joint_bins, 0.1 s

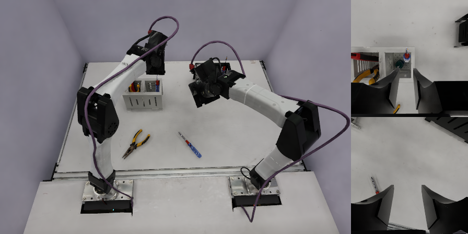R joints 34 93 78 -41 12 12, 332 -101 179, 54 16 -82, 39 -92 8, 52. L joints -29 113 111 -45 -18 -16, 468 102 227, 70 -2 -72, -3 -100 0, 24. Camera -172 47 858, 53 -3 -85, -3 -100 2

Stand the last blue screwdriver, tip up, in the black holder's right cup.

134 133 132 121 127 132 148 128 128 128 128 128 128 69
